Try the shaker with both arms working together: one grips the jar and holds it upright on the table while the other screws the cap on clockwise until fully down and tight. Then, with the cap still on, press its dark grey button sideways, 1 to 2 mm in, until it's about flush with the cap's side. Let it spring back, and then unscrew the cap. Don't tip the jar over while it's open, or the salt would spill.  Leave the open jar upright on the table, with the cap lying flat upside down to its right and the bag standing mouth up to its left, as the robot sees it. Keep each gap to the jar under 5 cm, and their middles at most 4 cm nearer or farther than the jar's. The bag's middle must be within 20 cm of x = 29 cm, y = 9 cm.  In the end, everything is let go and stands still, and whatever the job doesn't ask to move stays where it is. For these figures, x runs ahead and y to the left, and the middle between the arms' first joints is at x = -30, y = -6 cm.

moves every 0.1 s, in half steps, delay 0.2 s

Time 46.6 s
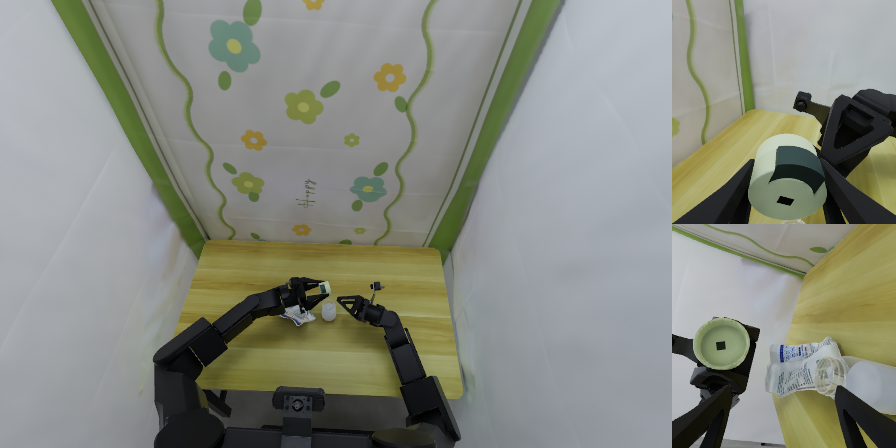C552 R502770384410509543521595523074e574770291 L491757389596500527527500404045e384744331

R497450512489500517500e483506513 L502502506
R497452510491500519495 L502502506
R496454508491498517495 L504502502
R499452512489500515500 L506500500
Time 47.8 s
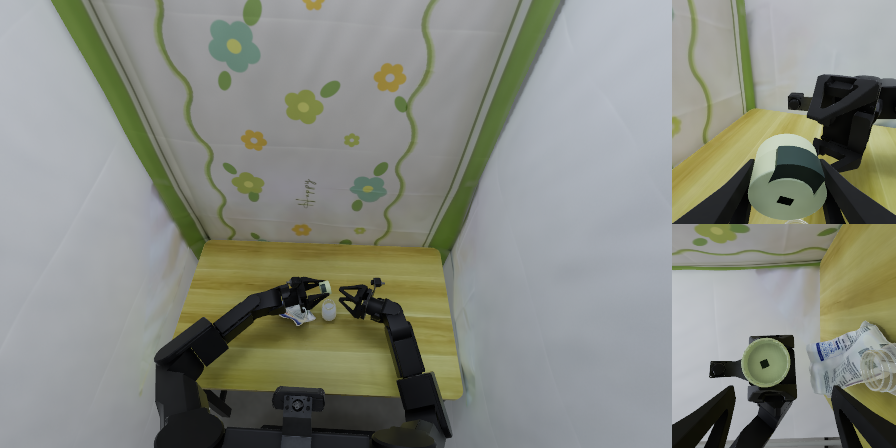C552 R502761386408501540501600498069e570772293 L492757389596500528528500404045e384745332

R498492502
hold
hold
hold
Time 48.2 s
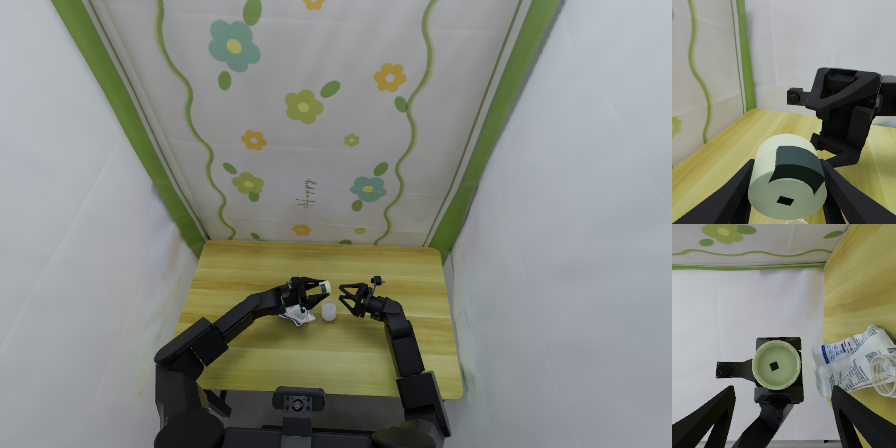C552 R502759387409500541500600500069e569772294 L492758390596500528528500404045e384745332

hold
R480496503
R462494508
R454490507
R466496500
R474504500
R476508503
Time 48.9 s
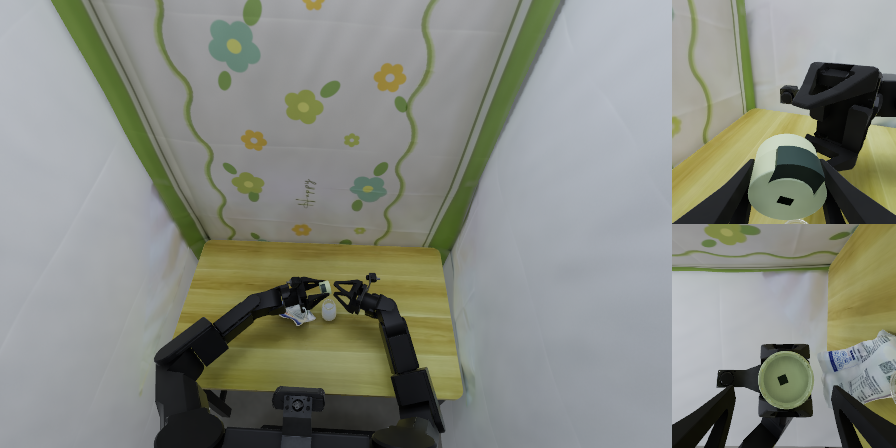C552 R497757389409499541499600501069e566772297 L492758390596500528528500404045e384745332

R472506504
R476508505
R480512503
R480512503
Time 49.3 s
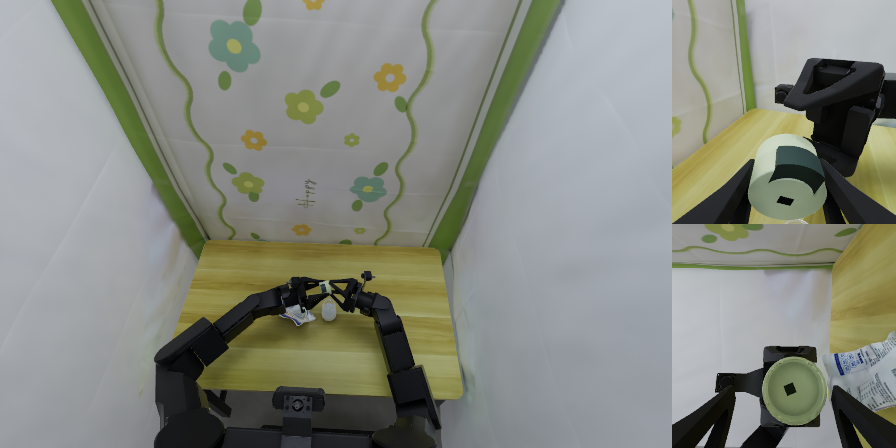C552 R493755389409498541499600502069e564773298 L492758390596500528528500404045e384745332

R480514505
R484514505
R490516503496498498460e488504503
R494516502496498498460e490504501
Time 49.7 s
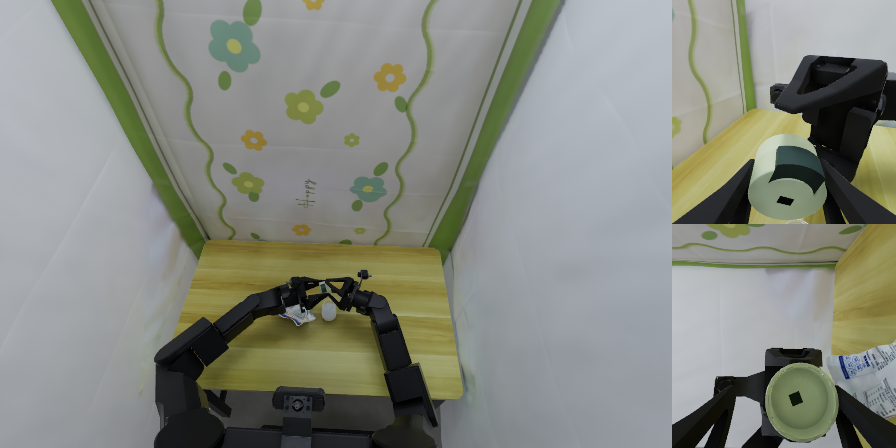C552 R490755390409498541499600503069e562773300 L492757390596500528528500404045e384745332

R496508500496500502460
R498504500498500500460
R498504500498500500460
R498504500498500500460
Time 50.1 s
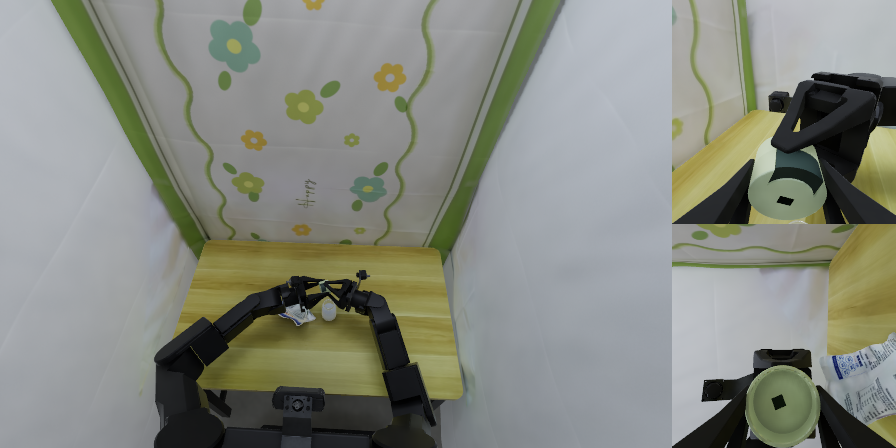C552 R489757390408500540501600500045e561773300 L492757390596499528528501404045e384745332

R498504500
R498504500
R498504500
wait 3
L500500498500500500524
L500498500500500500524
L498500500498500500522
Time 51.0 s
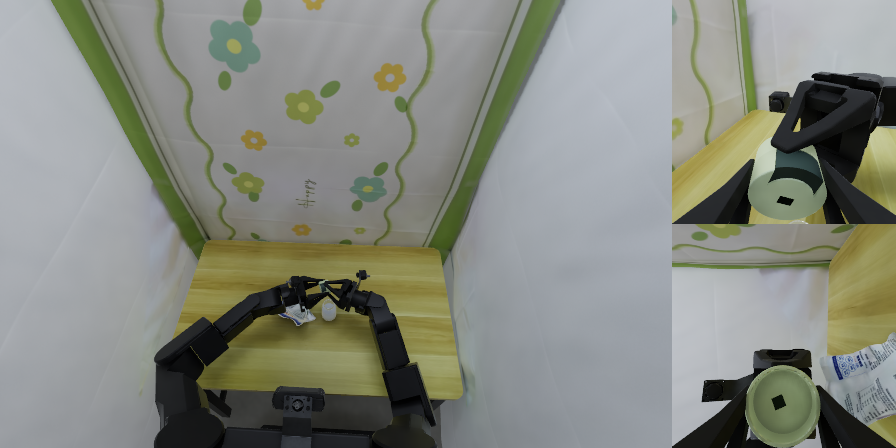C552 R489757391409501540501600500045e561773300 L492757390596499528528501404045e384745332

R504500500
R506502500
R506502500
R506504500
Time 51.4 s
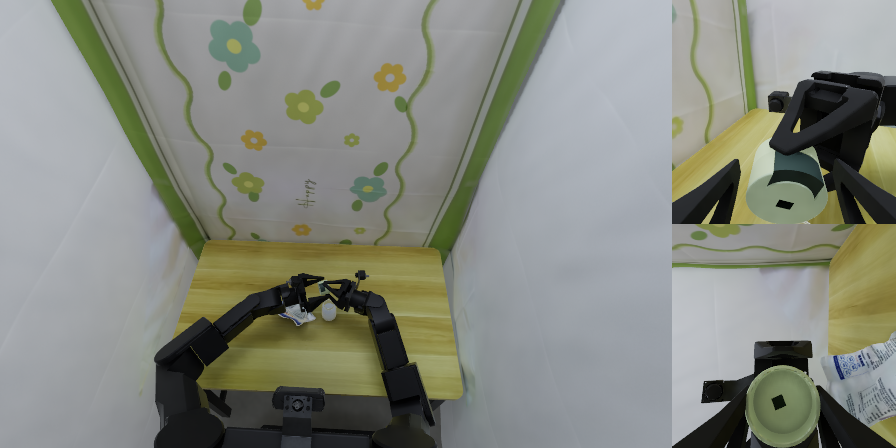C552 R489757390408500540500600500045e560773300 L492757390596500528528501404067e384745331

R504502500 L484494495
L467492490
R512508499502502492490 L443490483
R522514497503502482490 L427492478
R538520494506502468490 L422490477
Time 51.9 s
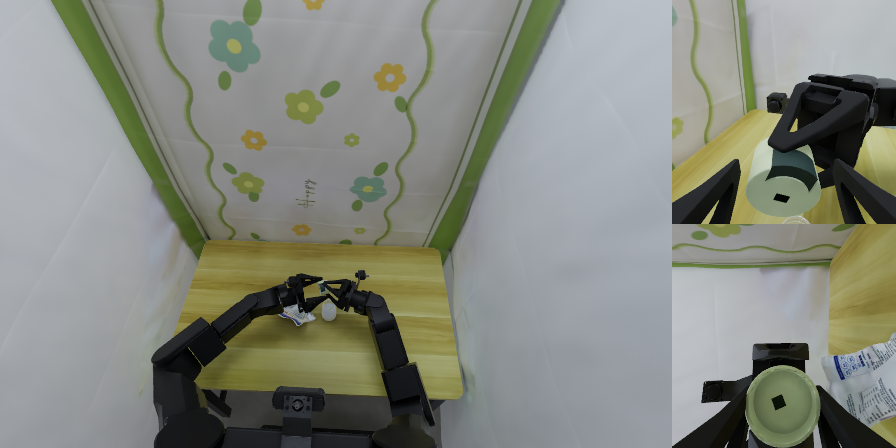C552 R489757391408500540500600500045e561773300 L489756389596500528528500404067e382744330

R544516491510502461490 L426488474
R544508493514502461490 L457492483
R542506491514500461490 L485498491
R541510489512500461490 L502500492
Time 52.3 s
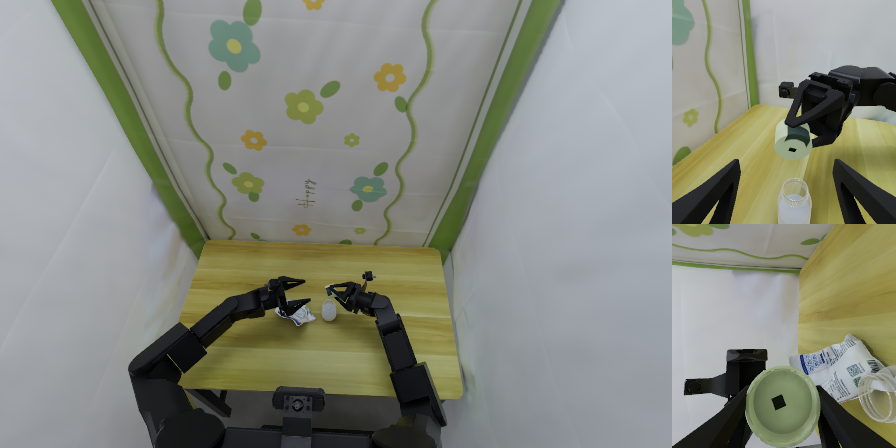C552 R496763390412519543522598502045e568770300 L475754386596501528528500404067e371740324

R542510491512502459490 L504500492
R538510492510502459490 L504500492
R534508492510500461490 L504500494
R530510492512500461490 L502500496
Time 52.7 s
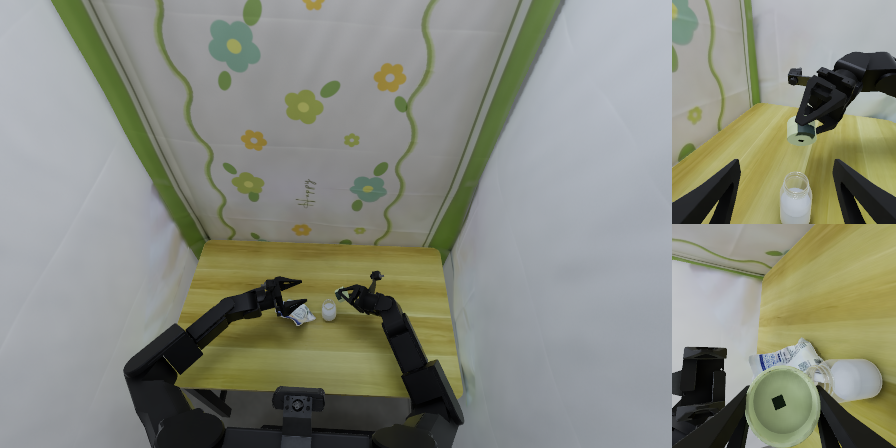C552 R505768389421540546548588506045e577764300 L473754385596501529529500404067e370739323

R528514492512500461490e524478505
R521516491510500461490e518480507
R518516493510500463490
R514520493510498461490
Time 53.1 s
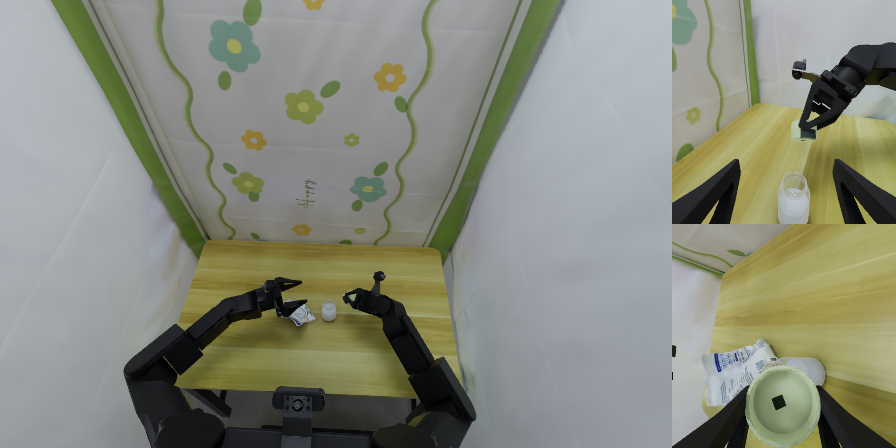C552 R511772388436557551570570510045e583759301 L473754385596501528528500404067e370739323

R514526495510500461490
R504530496510500461490
R498534494508500463490
R490534497508498463490
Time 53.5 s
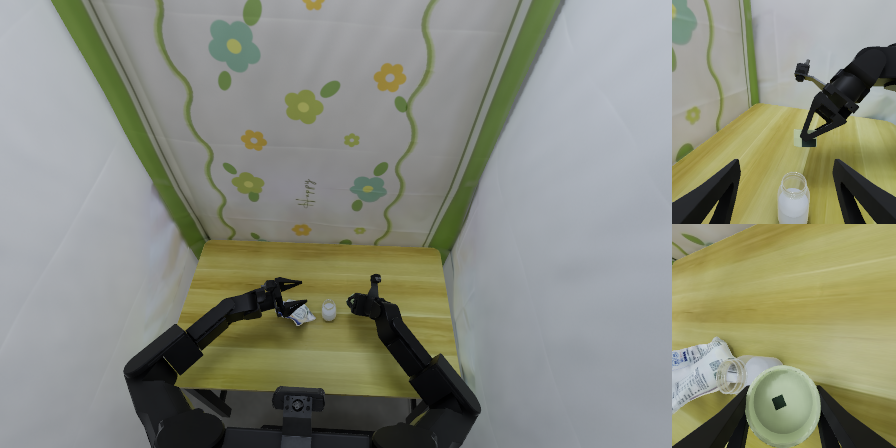C552 R515779388455570556587548511045e585755303 L473754385596501528528500404067e370739323

R484536497508498463490
R478540497508500463490
R468542498508500465490e456510537
R468546498504498472490
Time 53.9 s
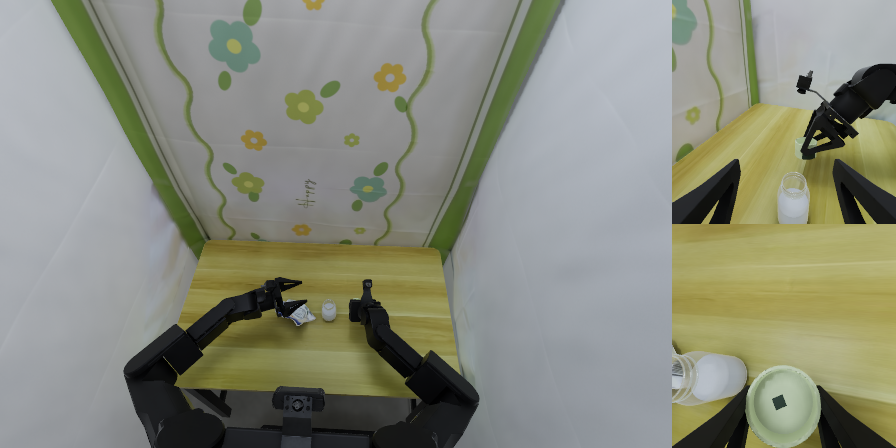C552 R516786387477576561597521511045e583753308 L473754385596501528528500404067e370739323

R480548501501498480490
R494536506501500484490
R496526506502502492490
R492520506
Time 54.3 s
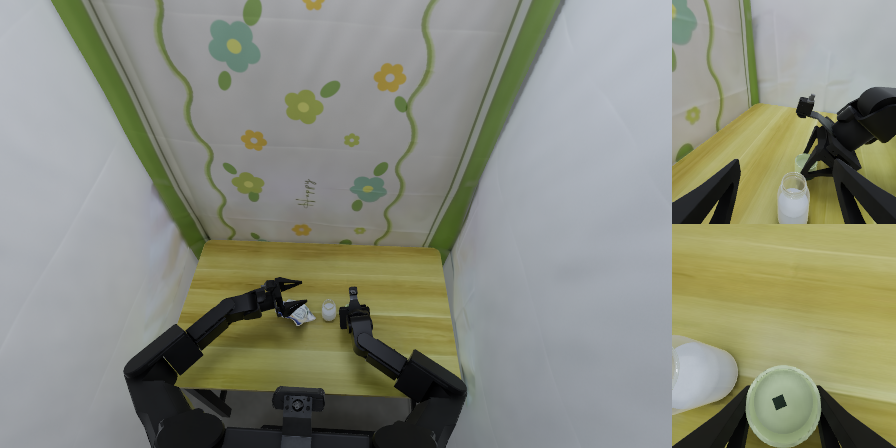C552 R512794386490577563599502512045e577755313 L473754385596501528528500404067e370739323

R492522502
R494524500
R494524496
R494526494
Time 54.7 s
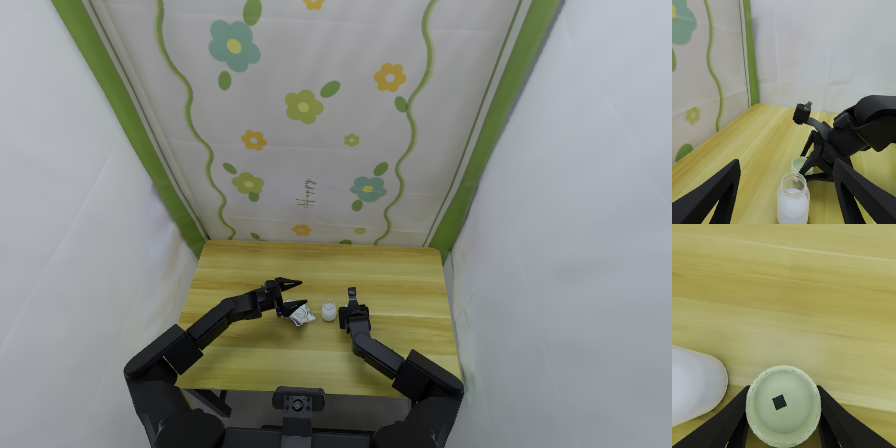C552 R513797388493575565599500512045e575756313 L474754385596501528528500404067e370739323

R494526494
R494522494
R492518494
R492512494
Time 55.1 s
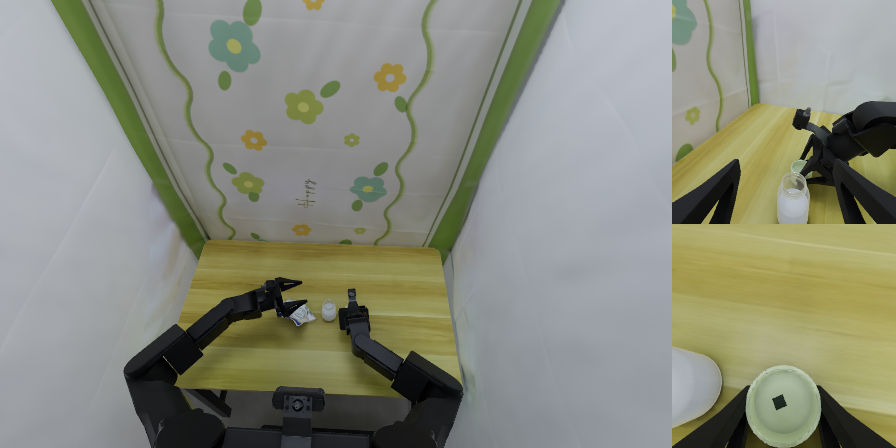C552 R513799388493575566599499512045e575757313 L474754385596501528528500404067e370739323

R492510494
R492510494
R492510494
R494508496
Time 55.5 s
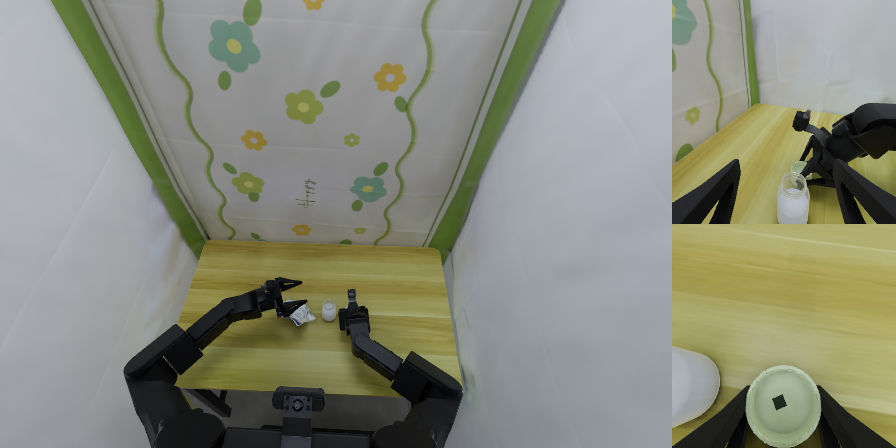C552 R512800388493575565599499512045e574757313 L474754385596501528528500404067e370739323

R498506498
R500504498
R500504498
R500504498
R500504498
R500504498
R502504498
R502504498
R502504498
R502504498
R502504498498500500516
R502502500500500500516
